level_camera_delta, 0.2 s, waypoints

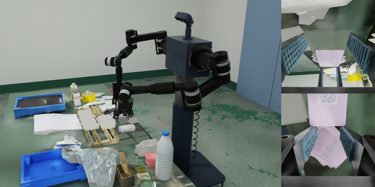R -150 804 1851, 0 100 -9, -98 -2 -20, 38. L -121 812 1730, -13 84 53, -98 -3 -20, 63. Camera 866, 0 34 94, 100 0 0

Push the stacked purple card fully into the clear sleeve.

R504501485500499500503 L499501498501500500494
